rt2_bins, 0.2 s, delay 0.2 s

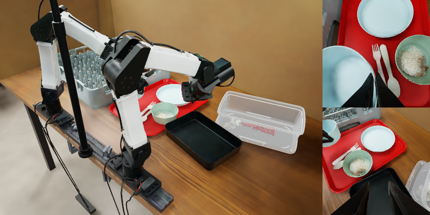R 323 -230 183, 44 59 -67, 80 -60 -2, 32. L 284 1 119, 57 5 -82, -4 -100 -9, 6. Camera -364 -705 711, 60 55 -58, 67 -74 0

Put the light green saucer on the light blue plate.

0 128 128 128 128 128 128 170 147 120 124 130 129 128 252
